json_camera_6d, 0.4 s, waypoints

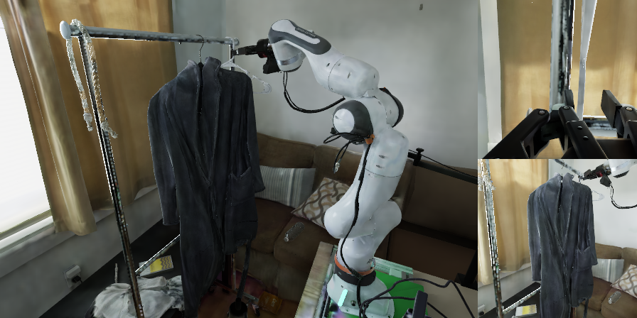R -6 -472 1170, -84 -8 53, -53 34 -78, 31. Camera 1145, 0 -93 -38
{"arm": {"position": [-0.006, -0.472, 1.170], "rotation": [0.120, 0.939, 0.323, -0.526, 0.336, -0.781], "gripper": 0.031}}

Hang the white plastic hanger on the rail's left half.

{"arm": {"position": [-0.013, -0.476, 1.178], "rotation": [0.124, 0.944, 0.305, -0.543, 0.322, -0.776], "gripper": 0.028}}
